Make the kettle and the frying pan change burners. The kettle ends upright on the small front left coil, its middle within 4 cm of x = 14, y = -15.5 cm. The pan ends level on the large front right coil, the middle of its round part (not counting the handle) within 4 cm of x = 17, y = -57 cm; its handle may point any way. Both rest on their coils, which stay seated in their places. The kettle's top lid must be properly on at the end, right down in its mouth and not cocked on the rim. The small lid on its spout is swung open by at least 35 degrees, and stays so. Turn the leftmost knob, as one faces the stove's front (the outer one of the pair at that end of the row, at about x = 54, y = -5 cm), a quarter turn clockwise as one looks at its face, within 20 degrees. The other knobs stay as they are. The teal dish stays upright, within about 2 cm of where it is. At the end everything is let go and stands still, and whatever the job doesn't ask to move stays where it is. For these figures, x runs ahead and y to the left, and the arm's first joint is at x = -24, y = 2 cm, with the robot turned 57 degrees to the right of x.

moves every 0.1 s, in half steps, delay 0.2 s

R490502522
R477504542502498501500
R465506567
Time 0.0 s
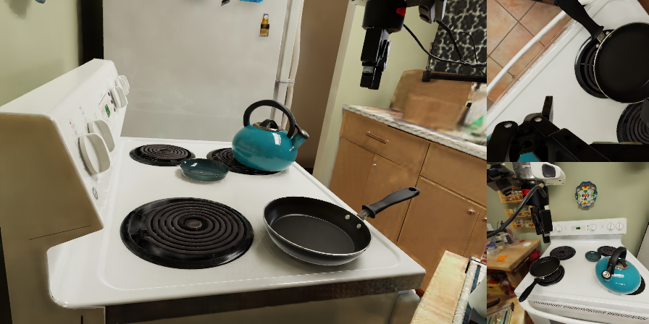C519 R566513421501599490450492414087e670450371

R456506590504494500500
R448504602504494500500
R460500578504494497500
R457500579504494497500
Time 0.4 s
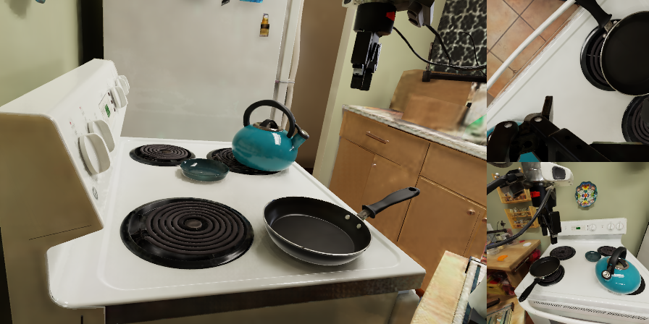C519 R563515428500600491451492413087e667449374

R455498583505494498500
R449496595504494500500
R462494577504496500500
R460496583503496499500
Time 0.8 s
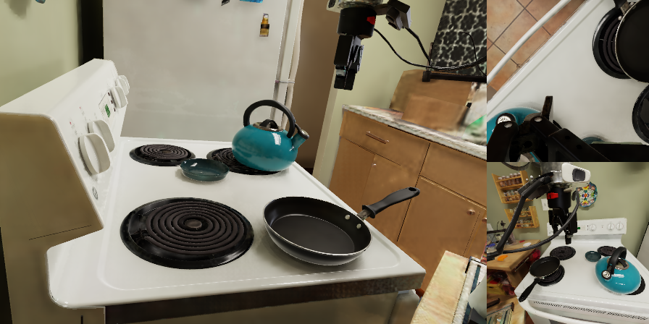C519 R557517438500600492453493412087e659447380

R456498585505494498500
R451498596505494498500
R460498578505494498500
R458498582505494498500
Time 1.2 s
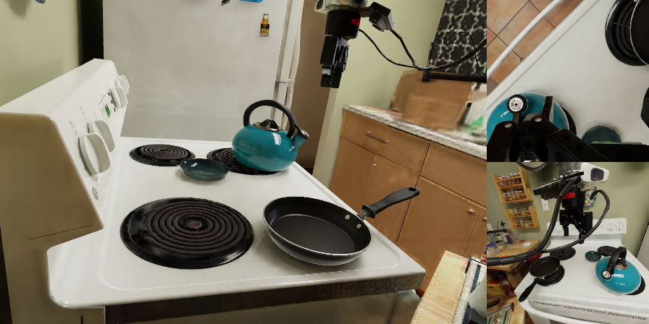C519 R552518448500600493454494411087e652447385

R455498587505494498500
R450498598506494501500
R461496581504496500500
R459500585504496500500
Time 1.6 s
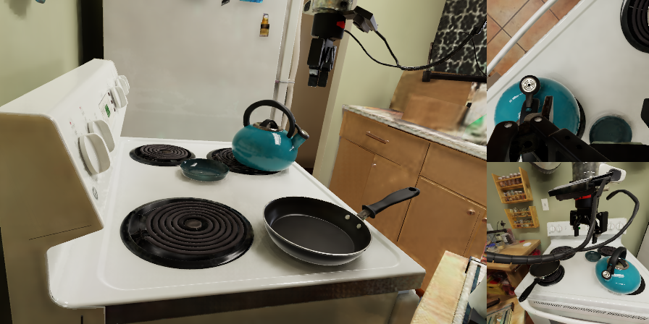C519 R547519458500600495456495410087e644447391

R457498588505494498500
R452498594505494498500
R459496580505494498500
R462498577505494498500
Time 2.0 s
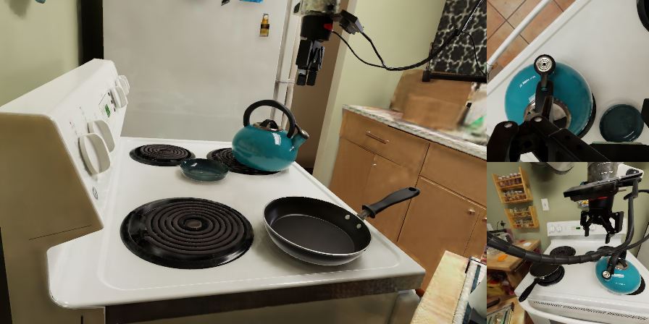C519 R542520468499600496457496410087e637449397

R466498570505494498500
R470494566503496499500
R473494560503496499500
R478492554
